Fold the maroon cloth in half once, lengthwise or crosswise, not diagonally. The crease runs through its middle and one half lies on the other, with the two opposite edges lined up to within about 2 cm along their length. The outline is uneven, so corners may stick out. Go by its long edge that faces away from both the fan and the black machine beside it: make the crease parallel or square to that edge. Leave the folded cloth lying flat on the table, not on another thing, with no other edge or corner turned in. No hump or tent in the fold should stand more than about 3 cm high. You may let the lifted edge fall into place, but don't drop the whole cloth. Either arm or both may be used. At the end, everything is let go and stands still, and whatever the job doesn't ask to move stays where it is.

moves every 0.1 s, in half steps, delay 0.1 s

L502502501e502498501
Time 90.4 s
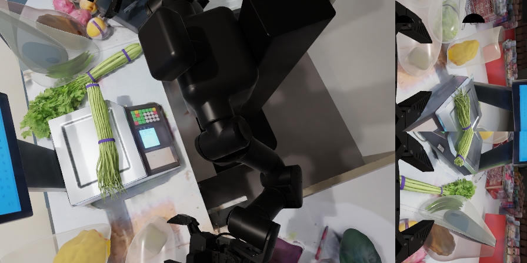C576 R398700417443558442431504572108e494713437 L473701210418557502504502600108e571707258

L506510500500500496500e509494505
L513524500499498491500e520486510
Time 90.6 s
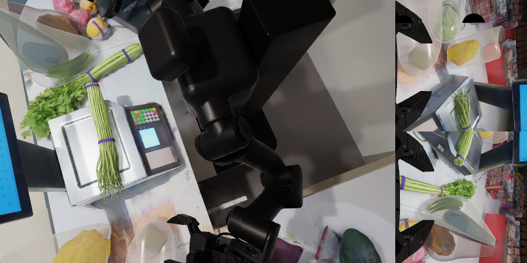C576 R398700417443558442431504572108e494713437 L473702210418557502504502600108e571707258

L521536501498498489500e530476517
L528544506497500484500e538468523
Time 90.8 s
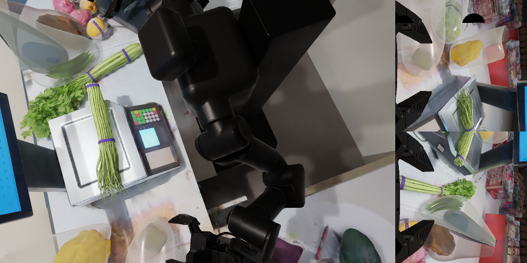C576 R398700417443558442431504572108e494713437 L475705210420561501504503600108e574704260

L538552508499498480500e544458525
L545558510498498478500e549446529
